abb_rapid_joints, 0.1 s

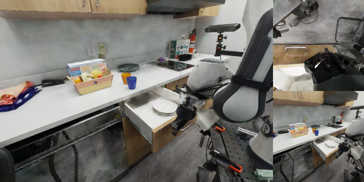R joints 1 3 14 -169 22 187 22, 376 57 144, 24 3 -97, 47 87 15, 0. Camera 373 474 573, 36 -81 -46, -93 -37 -6
MoveAbsJ [0.6,3.3,14.2,-169.0,22.0,186.8,21.9], vmax, fine, tool0;
g_MoveTo 0.0;

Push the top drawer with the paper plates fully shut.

MoveAbsJ [-1.0,10.0,14.3,-166.2,22.3,194.0,23.9], vmax, fine, tool0;
